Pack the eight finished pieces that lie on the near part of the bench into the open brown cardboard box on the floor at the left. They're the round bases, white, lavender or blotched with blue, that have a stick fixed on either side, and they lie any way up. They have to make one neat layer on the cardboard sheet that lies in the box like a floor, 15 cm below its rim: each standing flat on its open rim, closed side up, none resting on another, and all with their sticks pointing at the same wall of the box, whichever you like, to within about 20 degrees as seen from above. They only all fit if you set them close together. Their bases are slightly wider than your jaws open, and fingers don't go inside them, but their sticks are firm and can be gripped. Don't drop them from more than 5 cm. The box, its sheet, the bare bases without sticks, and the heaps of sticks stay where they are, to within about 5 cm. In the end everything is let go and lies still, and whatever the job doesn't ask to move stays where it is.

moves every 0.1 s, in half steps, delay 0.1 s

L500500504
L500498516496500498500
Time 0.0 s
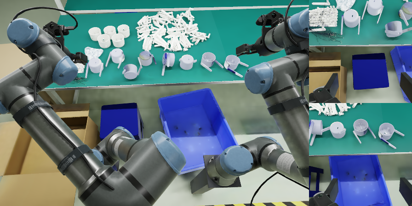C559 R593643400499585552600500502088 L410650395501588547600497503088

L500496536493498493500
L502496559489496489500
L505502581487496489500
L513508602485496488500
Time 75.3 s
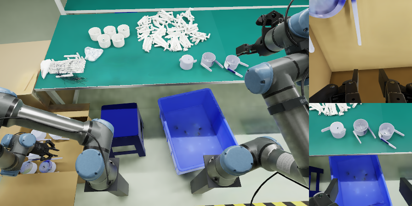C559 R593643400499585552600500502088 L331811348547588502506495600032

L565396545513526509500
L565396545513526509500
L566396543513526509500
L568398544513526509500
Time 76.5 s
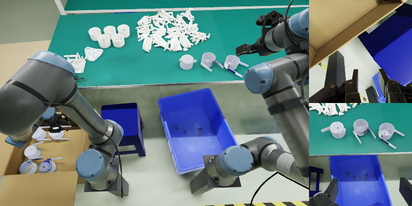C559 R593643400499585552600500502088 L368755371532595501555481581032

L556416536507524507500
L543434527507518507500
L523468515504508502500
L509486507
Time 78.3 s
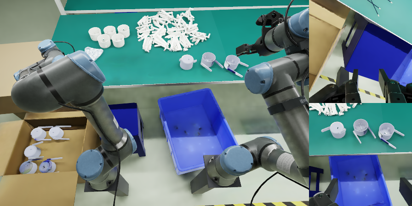C559 R593643400499585552600500502088 L389728430517598492587489548032

L695456706503538510500
L733458692505538511500
L765462670505538511500
L678478598503522506500
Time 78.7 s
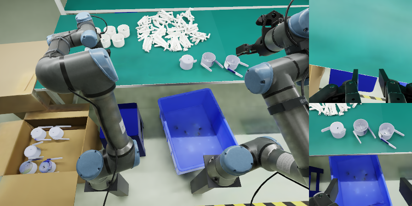C559 R593643400499585552600500502088 L428720466509599491596494526032

L691480577503522506500
L724482565505526507500
L703480558506524505500
L700488532504522504500
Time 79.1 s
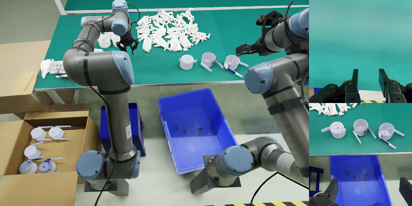C559 R593643400499585552600500502088 L468716480504600494599497510032

L718486516506522503500
L795480510508530505500
L763488482508526503500
L729492468506522503500
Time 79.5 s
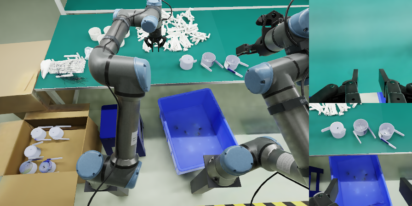C559 R593643400499585552600500502088 L509713481501600497600499495032

L685494462506518503500
L636496467504512502500
L583498477502508500500
L535502490
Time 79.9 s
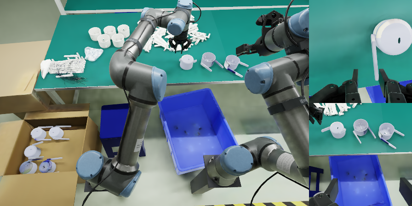C559 R593643400499585552600500502088 L537712475500600500599500487032

L508502497
hold
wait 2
L502514498
L502524498
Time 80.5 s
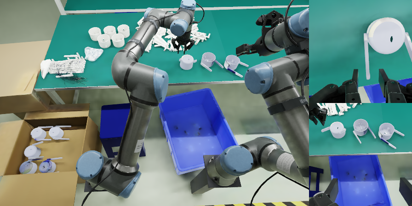C559 R593643400499585552600500502088 L538713474500600500599500486032

L502530498
L502532500
L502534500
L502532500
